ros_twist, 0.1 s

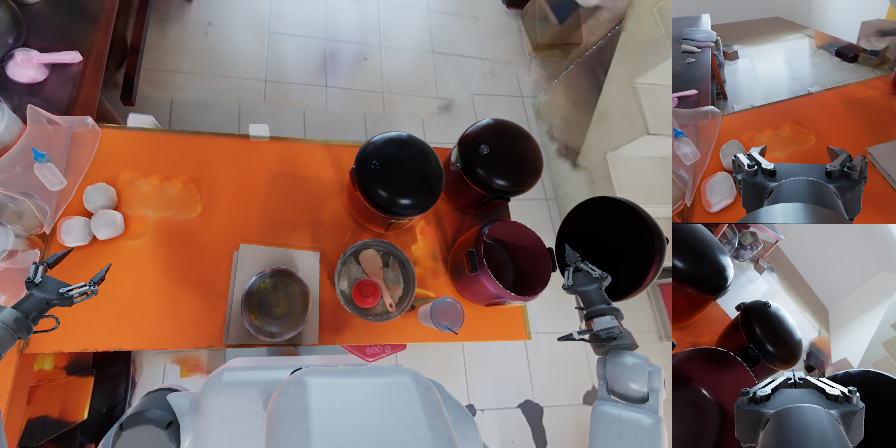R 326 -660 350, 92 -9 -39, 25 -62 74, 0. L 299 454 258, 77 -30 -56, -37 -93 -3, 89. Camera 154 25 1076, 28 -14 -95, -1 -99 15

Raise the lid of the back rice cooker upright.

right_twist: {linear: {x: 0.159, y: 0.141, z: -0.127}, angular: {x: 0.71, y: -0.62, z: -0.48}}
right_gripper: {position: 0.000}
left_twist: {linear: {x: 0.000, y: 0.000, z: 0.000}, angular: {x: 0.00, y: 0.00, z: 0.00}}
left_gripper: {position: 0.089}
